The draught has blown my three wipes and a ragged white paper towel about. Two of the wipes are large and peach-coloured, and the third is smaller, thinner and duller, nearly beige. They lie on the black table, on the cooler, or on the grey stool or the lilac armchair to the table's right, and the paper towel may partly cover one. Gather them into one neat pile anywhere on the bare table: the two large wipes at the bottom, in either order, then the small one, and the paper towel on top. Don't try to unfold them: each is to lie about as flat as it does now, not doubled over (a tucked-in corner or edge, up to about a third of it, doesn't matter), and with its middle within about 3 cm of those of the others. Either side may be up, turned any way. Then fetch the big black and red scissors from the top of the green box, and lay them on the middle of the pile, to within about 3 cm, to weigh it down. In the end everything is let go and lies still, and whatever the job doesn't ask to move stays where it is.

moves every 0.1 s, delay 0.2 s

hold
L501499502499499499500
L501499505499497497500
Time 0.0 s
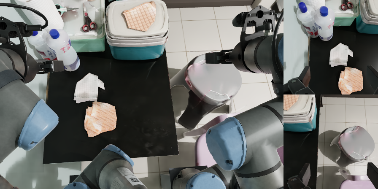C571 R569642333497588548599498510088 L440645323498589545600499506088

L502498509498495496500
L503498512498494494500
L504497515497492494500
L505497518496491493500
L507497521495489492500
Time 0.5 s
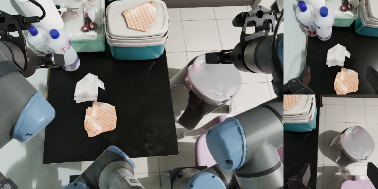C571 R569642333497588548599498510088 L440644326501590543599493512088

L508498524494489491500
L510500526494487491500
L512501530493487492500
L514503532493485492500
L517504535492485492500
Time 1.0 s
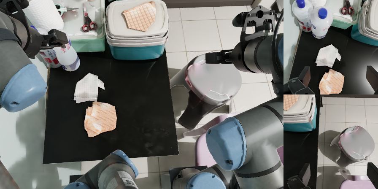C571 R569642333497588548599498510088 L444644337506593536594482530088

L520507536491484493500
L524509538491484494500
L527512539491483495500
L530514540491482495500
L533515540491482496500
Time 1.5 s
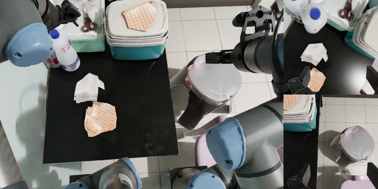C571 R569642333497588548599498510088 L452647353509596525581478555088

L536518538491483497500
L539520537491483498500
L541522536492483499500
L544523533492483500500
L545525530493484501500
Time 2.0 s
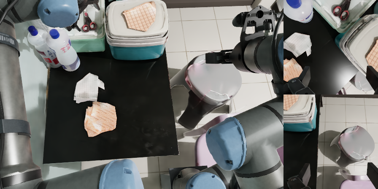C571 R569642333497588548599498510088 L468654371509599514561483577088

L545525528494485501500
L544526525494486502500
L543524522495487502500
L541524518495488502500
L538522515497489502500
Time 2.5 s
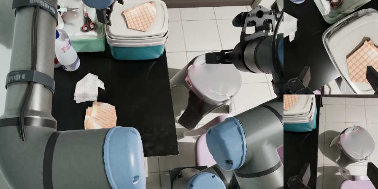C571 R569642333497588548599498510088 L486665383505600506542492590088

L534521513497490502500
L529518510498492502500
L524514508498493502500
L518511505499495502500
L511506503499497501500
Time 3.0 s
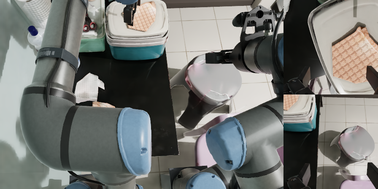C571 R569642333497588548599498510088 L502675391502600501527499596088

L504503501
hold
hold
hold
hold
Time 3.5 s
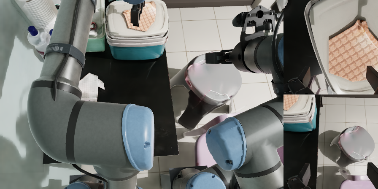C571 R569642333497588548599498510088 L507677392500600500523500597088

L501506498500500500468
L501511496500500500468
L501515494500501500469
L500511494501501500483
L500510495
L500509495
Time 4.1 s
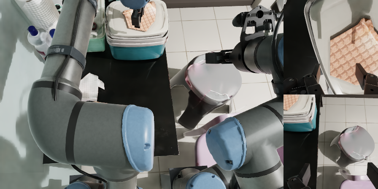C571 R569642333497588548599498510088 L507682391500600499523501597058

L500508496
L500507495
L500506496
L500506496
L500503498
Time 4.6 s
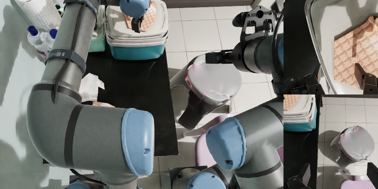C571 R569642333497588548599498510088 L507686389500600500523500597056

L500502499
L500502500
L500504500
L500505500
L500505500
